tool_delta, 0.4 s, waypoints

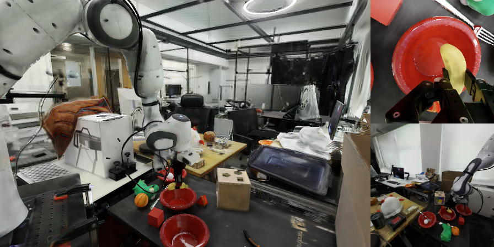R -34 452 754, -6 96 26, -13 -26 96, 28. Camera 564, 0 21 98, 100 -1 0

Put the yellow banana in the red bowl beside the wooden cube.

R491506559501502487472
